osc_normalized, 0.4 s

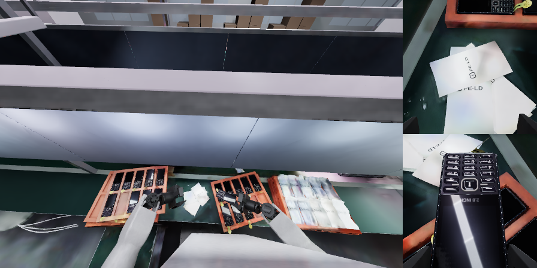R 291 -156 160, 34 71 -62, 92 -40 4, 55. L 302 170 211, 26 -66 -70, -95 -31 -6, 69. Base. Camera 162 60 1005, 62 0 -78, 2 -100 1

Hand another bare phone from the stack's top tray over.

[-0.051, -0.282, -0.049, -0.050, -0.026, -0.231, -0.12, -0.079, 0.294, -0.030, 0.023, 0.021, 0.290, -0.56, 0.000, 0.000, 0.000]
